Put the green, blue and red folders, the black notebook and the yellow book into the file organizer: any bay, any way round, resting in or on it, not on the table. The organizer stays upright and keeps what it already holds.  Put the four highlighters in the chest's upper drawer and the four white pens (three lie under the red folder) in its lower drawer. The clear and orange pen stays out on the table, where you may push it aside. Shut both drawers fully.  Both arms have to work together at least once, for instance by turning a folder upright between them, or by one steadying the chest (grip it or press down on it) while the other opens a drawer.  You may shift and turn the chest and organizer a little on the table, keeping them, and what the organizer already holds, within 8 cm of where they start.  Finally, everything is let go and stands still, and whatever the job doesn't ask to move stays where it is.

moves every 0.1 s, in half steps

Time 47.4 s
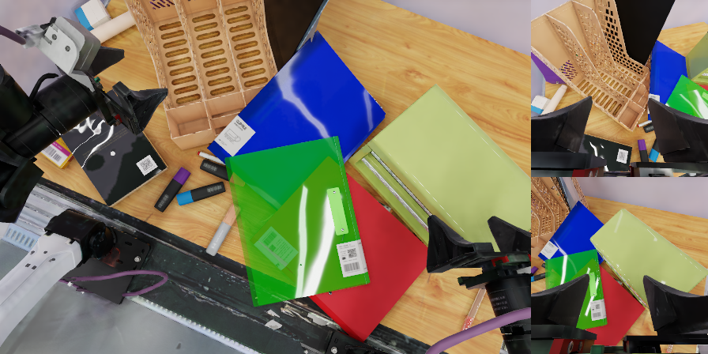C581 R570619256493534594599512503091 L453620310562526574576500435090

R493530498488502495488 L500518482510500515500
R486562499475506490488 L499536463522502531500
R459604502458500483470 L506554438531504544500
R440632505447496480478 L507550427540506550500
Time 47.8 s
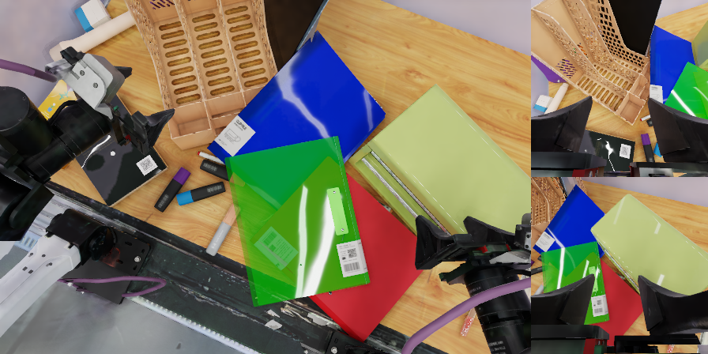C581 R564627257492544590599509505066 L456626302563528573572514432090

R427644506443492478462 L510550421547508552493
R424652508442490477476 L509556420549506555493
R423648510445490477463 L516562416549510555492
R419642511447488480478 L522558413551510554500
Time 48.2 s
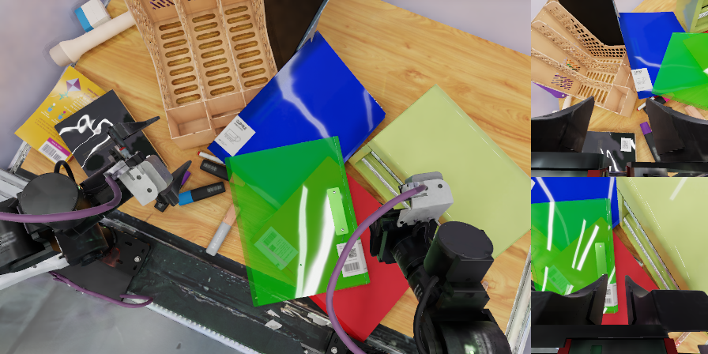C581 R548652258486572568598503517023 L464636283570528566551545427082

R428622516460490485476 L525552414551512548494
R436606522470492487489 L529548412550512544500
R460572527489498494494 L535552410549516542494
R476548530504500499500 L542554406549518540500
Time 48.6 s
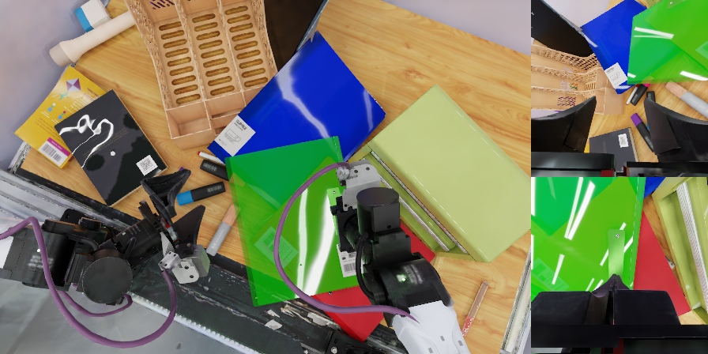C581 R538672257486586548597502524002 L472648264575534557518572433076

R490530528511502501500 L543556400549522540495
R496532522511502501500 L544558396547524538500
R501534516507504499500 L546554395543524536494
R501538510 L554542390538526531500
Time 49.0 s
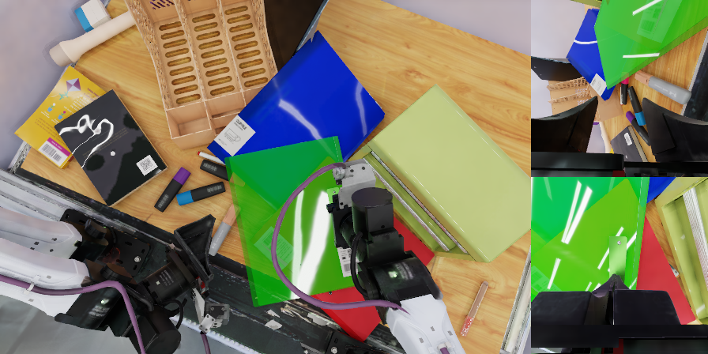C581 R537674259486584552597501524002 L477664247572545553478587457070

R503540500500502497500 L555520400526520517495
R505540493495502497500 L550508412519516510500
R505540490492502497500 L542506427515512505500
R505540488490502495500 L541506432517510507500
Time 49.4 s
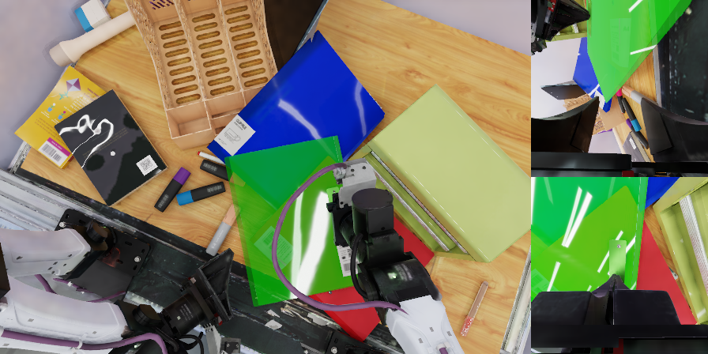C581 R537674260485583555597501524002 L483670234572548550462588471067

R505540488490502495500 L530498452513506502500
R505540488490502495500 L520488471509502498500
R505538488490502495500 L509480489505500493500
R505538488492502497500 L507478493505500493500
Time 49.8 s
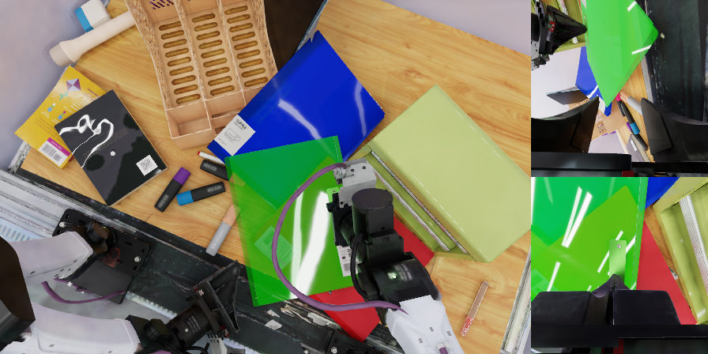C581 R537674260485583554597501524002 L486672230572549549459587474067

R505538488492502497500 L507478493505500493500
R505538488492502497500 L507478493505498493500
R506540486490502495500 L507478493503498495500
R506540486490502495500 L507482496
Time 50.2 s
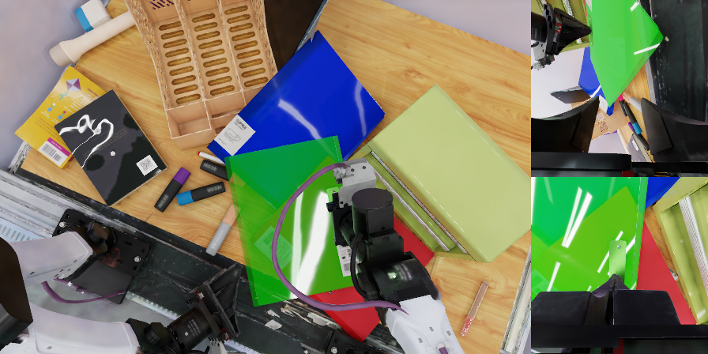C581 R537674260485582555597501524002 L487670229573547550460588475067

R506542486490502495500 L503492500
R506540486490502495500
R506542486490502495500
R505540485490502495500
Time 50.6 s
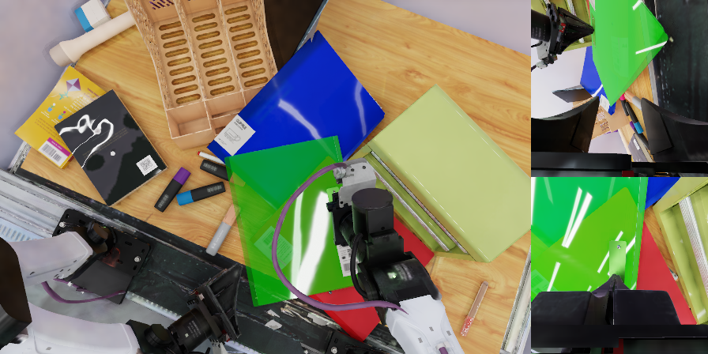C581 R537674260485582555597501524002 L487669229573546551461589476067

R505540485490502495500
R500500500500500500500 L500500500
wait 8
R500508500 L517514495496504496500
R500514503 L533528492493508493500
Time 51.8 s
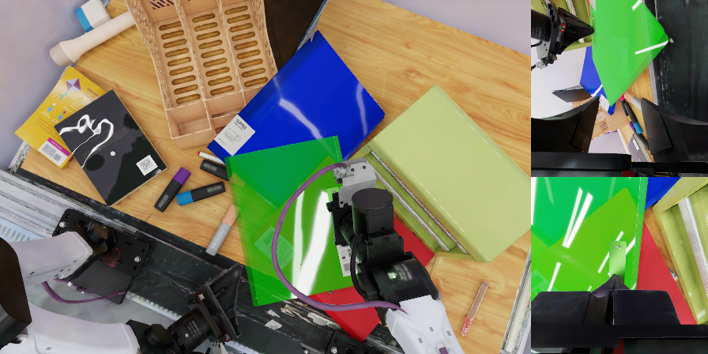C581 R537674260485582555597501524002 L488669229574545550463589475067

R500516500 L538542501495508494500
R500516500 L535560515500508500500
R500516497 L530556527504508507500
R500516497 L535544528504508507500
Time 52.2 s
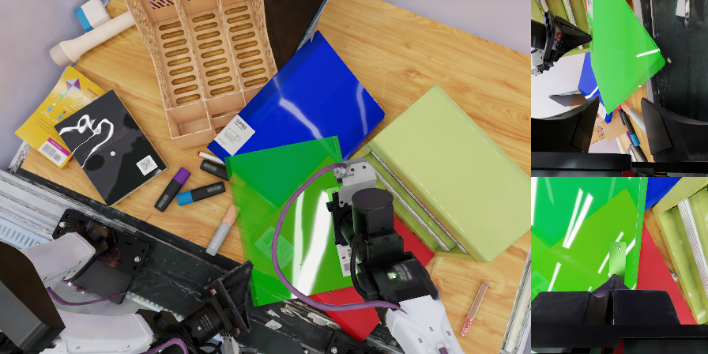C581 R537674261485582555597501524002 L493674231575544549464590475067

R500516497 L541526528501508504500
R500516497 L547520528501508504500
R500516497 L548512532504508502500
R500516497 L551504533504506499500
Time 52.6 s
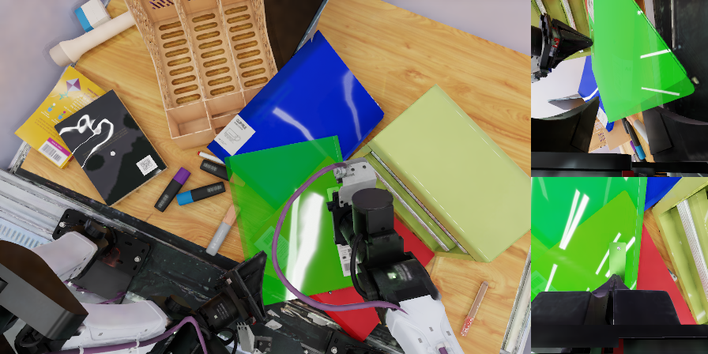C581 R537674261486582556597501524002 L499675236575544550463590476067

R502516496 L545474527515504481500
R500518494 L539444519526502466500
R501520486492500500500 L521436511535502458480
R501524477489498499500 L505432512538498453480
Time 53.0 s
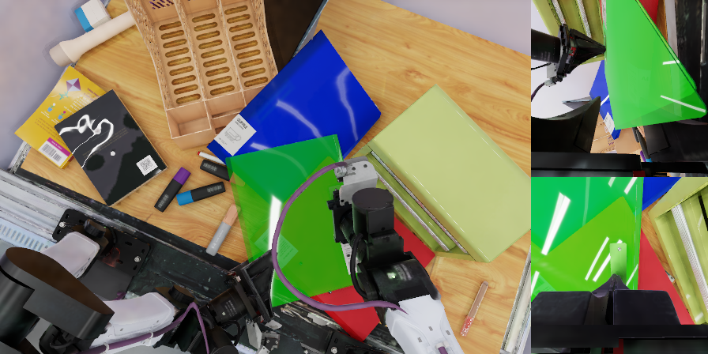C581 R538674262487581558597500523002 L504672237580532550469594489056

R503496470489494499500 L492456512533496465476
R506466465490490501500 L488472513524496473489
R540460451501484504500 L488476513514494480460
R570454440514480506500 L488480513506494486461
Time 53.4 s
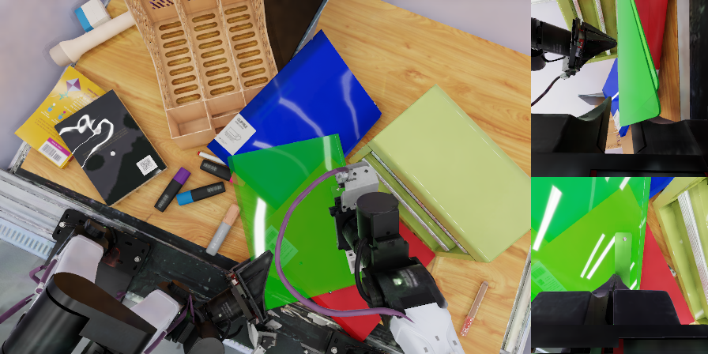C581 R540672258484582555597502526002 L504670238583518553479598501016

R604458439528486507496 L489484512503496492473
R612470433532486506500 L491492511
R594480440528486504500 L488500511504498499500
R579486451524488503500 L487504512505498503500
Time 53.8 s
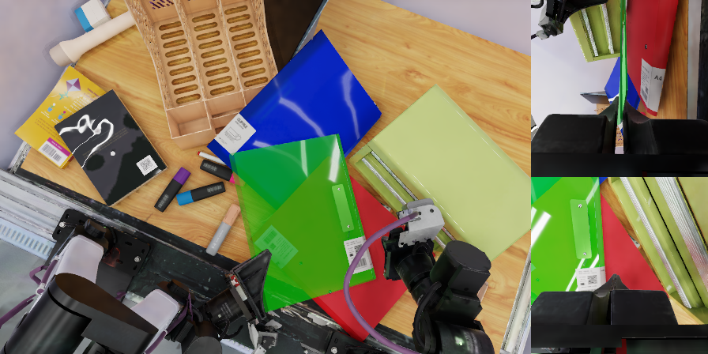C581 R561669247485573567598502520000 L504669238583516554480598502005

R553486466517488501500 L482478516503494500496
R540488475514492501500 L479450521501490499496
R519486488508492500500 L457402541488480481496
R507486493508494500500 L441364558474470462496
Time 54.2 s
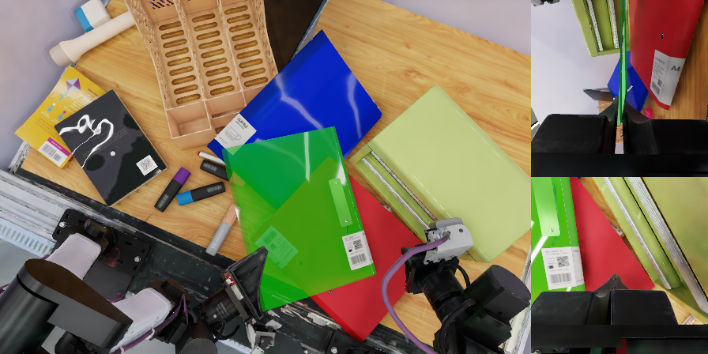C581 R569669243486570570598501519000 L501660240581513556484599499005

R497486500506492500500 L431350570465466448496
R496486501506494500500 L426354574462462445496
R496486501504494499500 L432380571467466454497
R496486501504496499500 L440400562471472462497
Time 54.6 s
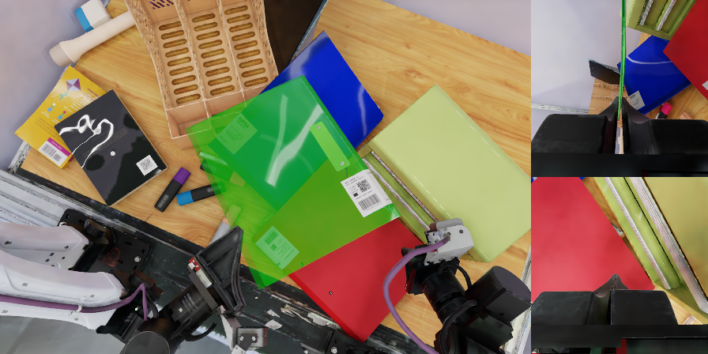C581 R569669243485570570598501520000 L491634250573502568519596477002

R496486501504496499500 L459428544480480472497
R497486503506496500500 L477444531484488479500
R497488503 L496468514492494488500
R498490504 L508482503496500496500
